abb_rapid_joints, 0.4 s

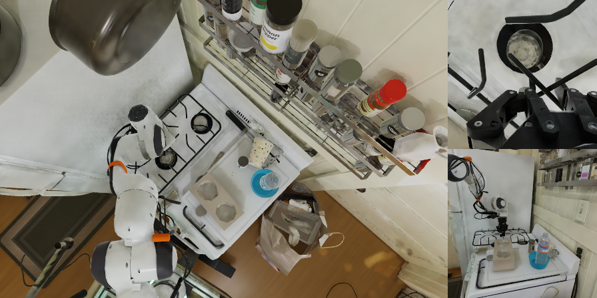R joints 25 29 10 -103 -13 122 97, 521 313 81, -7 -19 -98, 83 54 -16, 31. Camera 453 -11 1422, 13 8 -99, 52 -85 0
MoveAbsJ [25.0,28.7,9.5,-103.4,-13.1,121.5,96.9], vmax, fine, tool0;
g_MoveTo 30.9;

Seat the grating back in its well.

MoveAbsJ [26.6,31.9,8.0,-98.7,-15.3,115.6,98.7], vmax, fine, tool0;
g_MoveTo 0.1;
